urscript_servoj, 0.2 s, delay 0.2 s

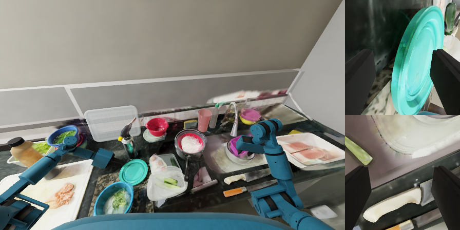R joints 138 -85 73 94 12 -125 -149, 506 -449 160, 25 -6 -97, -23 -97 0, 50. L joints -112 -63 111 -74 -88 79 -4, 499 333 51, 1 -84 -55, 0 -55 84, 44. Torso joints 414. Base. Camera 57 3 763, 81 -1 -58, -1 -100 1
servoj([2.4005, -1.4901, 1.2823, 1.6436, 0.2016, -2.1873, -2.5960]) # right
rq_move(79) # right
servoj([-1.9578, -1.1020, 1.9375, -1.2846, -1.5422, 1.3842, -0.0674]) # left
rq_move(100) # left
set_torso([0.414])
set_base([0.000, 0.000, 0.0000])

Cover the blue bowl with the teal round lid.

rq_move(76) # right
servoj([-1.9406, -1.1455, 1.9707, -1.2849, -1.5145, 1.3406, -0.0721]) # left
rq_move(98) # left
set_base([0.000, 0.000, -0.0018])
